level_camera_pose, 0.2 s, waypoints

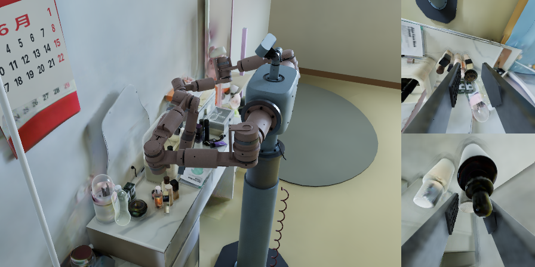R -140 1237 1888, -13 90 43, -96 0 -29, 31. L -85 1080 1294, -19 97 -14, -14 -17 -98, 31. Camera 1335, 0 56 83, 100 0 0
R465809722487590543404500471031 L479770573481597486486483402031

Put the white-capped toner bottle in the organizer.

R465809722487590543404500471023 L479770573481597486486483402029
